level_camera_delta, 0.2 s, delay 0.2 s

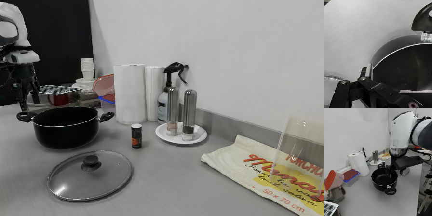R -473 242 715, 6 100 2, -13 -2 99, 88. Camera 399, 1 31 95, 100 -2 0

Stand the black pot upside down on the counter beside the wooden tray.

R452497533498508496500
